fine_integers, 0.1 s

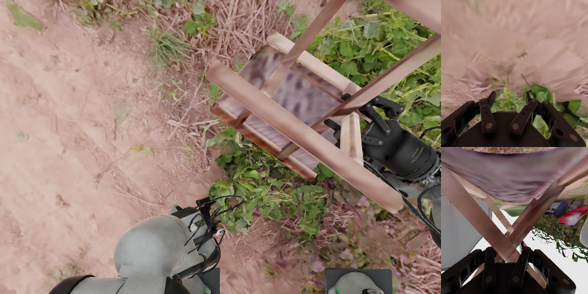R 567 -66 578, 58 82 0, -82 58 -1, 53. L 252 189 26, 8 -48 -87, 98 22 -3, 76. Camera 487 145 1055, 3 3 -100, -1 -100 -3
56702,-6570,57815,-7493,14330,7403,5331,25203,18923,2630,16939,21299,-4789,7564

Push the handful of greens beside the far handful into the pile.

56717,-6568,57815,-7493,14330,7404,1332,23531,18834,2943,17112,21551,-4687,7570
